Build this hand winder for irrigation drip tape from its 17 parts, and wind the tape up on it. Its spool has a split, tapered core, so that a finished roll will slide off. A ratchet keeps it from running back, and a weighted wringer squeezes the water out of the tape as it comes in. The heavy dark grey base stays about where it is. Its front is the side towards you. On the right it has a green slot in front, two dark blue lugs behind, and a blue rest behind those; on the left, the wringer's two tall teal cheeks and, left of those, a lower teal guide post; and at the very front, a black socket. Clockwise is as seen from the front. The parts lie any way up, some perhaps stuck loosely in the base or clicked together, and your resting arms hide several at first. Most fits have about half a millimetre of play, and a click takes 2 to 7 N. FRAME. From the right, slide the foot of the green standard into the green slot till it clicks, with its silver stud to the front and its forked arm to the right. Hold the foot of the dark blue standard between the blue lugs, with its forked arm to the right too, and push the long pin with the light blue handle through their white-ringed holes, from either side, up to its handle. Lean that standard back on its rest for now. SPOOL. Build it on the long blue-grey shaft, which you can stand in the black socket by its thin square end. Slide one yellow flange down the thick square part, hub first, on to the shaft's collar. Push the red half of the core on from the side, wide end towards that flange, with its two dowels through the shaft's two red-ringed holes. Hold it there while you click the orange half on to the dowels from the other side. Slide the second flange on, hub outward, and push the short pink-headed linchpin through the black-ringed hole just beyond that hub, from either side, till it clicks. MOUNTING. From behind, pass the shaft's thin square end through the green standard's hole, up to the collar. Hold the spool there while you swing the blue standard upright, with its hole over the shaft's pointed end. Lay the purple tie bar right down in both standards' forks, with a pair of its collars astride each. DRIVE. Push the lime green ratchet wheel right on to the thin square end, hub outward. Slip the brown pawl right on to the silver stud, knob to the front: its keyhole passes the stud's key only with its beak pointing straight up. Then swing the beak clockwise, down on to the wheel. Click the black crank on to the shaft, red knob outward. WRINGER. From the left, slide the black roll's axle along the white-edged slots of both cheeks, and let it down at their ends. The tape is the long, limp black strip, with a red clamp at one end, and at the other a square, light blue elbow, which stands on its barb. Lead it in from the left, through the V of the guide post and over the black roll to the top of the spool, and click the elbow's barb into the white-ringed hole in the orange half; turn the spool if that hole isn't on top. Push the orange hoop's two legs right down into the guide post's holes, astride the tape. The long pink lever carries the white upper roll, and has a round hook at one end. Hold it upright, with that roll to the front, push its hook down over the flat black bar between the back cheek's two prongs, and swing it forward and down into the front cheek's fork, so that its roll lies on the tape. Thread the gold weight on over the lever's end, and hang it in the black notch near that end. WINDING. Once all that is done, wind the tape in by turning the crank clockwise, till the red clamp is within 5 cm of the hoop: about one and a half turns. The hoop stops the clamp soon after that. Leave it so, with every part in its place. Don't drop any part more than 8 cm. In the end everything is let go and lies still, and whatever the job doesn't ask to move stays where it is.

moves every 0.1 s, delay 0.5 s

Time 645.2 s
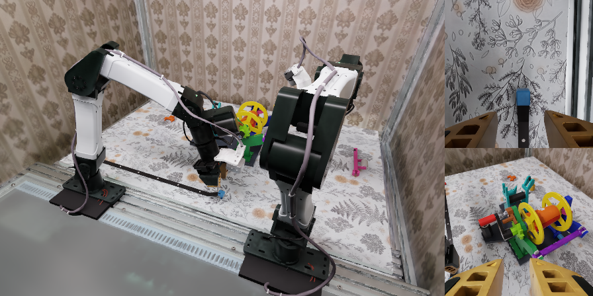C535 R542589417443544570578501563020 L502635393531594489464501407039

L496519499
L495519499
L495520499
L495520498
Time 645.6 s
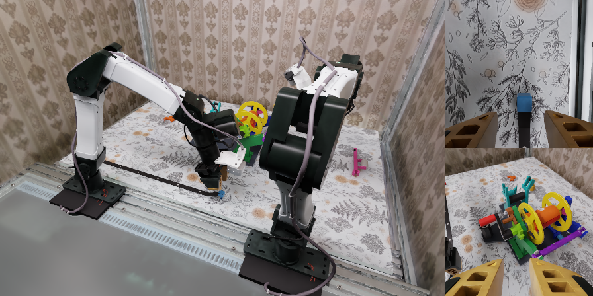C535 R542589417443544570578501563020 L503637393532594489464501407039

L495519498
L493520498500501503500
L491520499500501504500
L491519499500501504500
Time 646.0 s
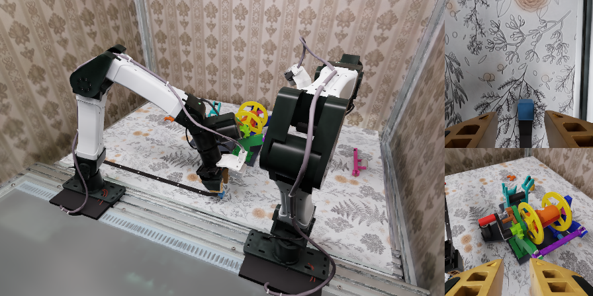C535 R542589417443544570578501563020 L503640393532594489464501407039

L491516499500501503500
L491514499500501503500
L491512499
L492511499
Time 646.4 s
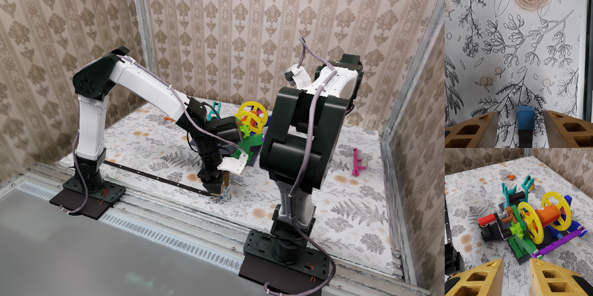C535 R542589417444544570578501563020 L504642393532594489463501407039

L492511499
L493510499
L495507500
L498503500
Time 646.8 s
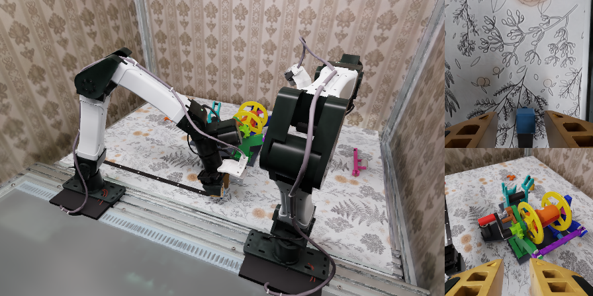C535 R542589417444544570578501562020 L504644393531594489463501407039

hold
hold
hold
L500500500500500500461
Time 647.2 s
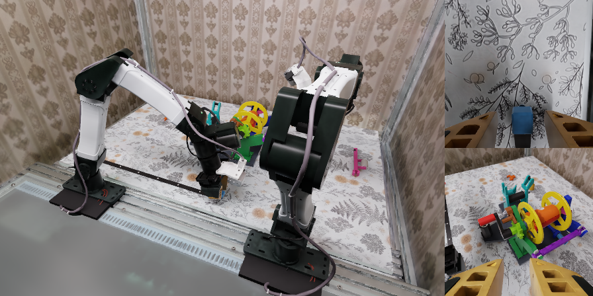C535 R542589417444544570578501562020 L502646393529595489463500407039

L500500500500500500461
L500500500500500500482
L500500500500500500486
L500500500500500500486
L500500500500500500486
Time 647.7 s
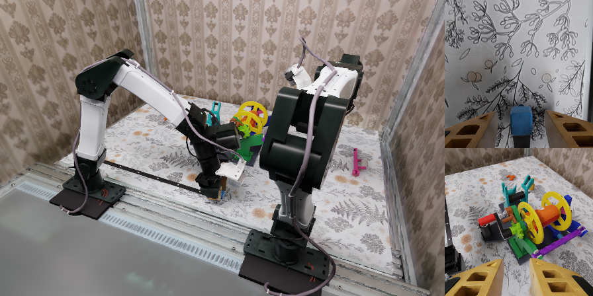C535 R542589417444544570578501562020 L502646393529595489463500407029

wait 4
L496491500
L493481500499501501490
L490471502
L489460503498501499490
L489445509497500492490
L491434514495499485490
L483435522494498483490
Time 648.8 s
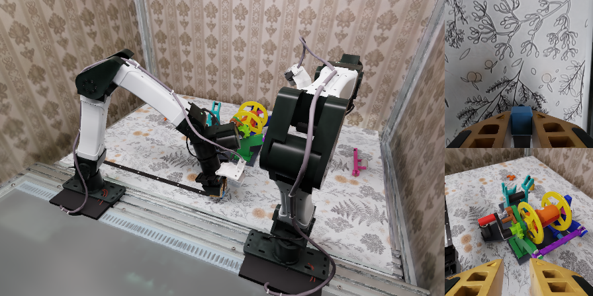C535 R542589417444544570578501562020 L502646393529595489463500407015

L473446528494497484490
L465457528493498486490
L463462526493498486490
L466460525492499484490
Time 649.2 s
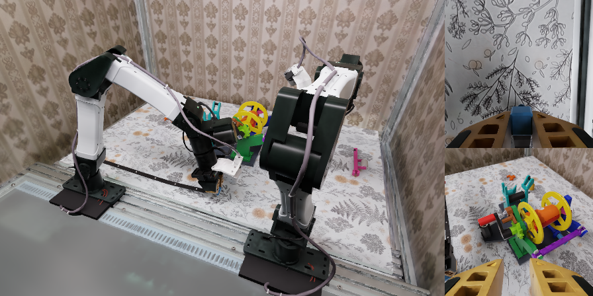C535 R542589417444544570578501562020 L499640393530595488462500407015

L468458523492499483490
L470456522492500482490
L470457520492501482490
L471460521492502482490
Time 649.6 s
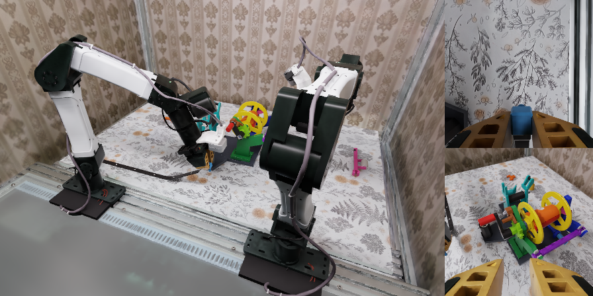C535 R542589417444544570578501562020 L491626403545588486468502405015

L472462521492502483490
L475463523493502483490
L479462524494503482490
L484458526495503482490
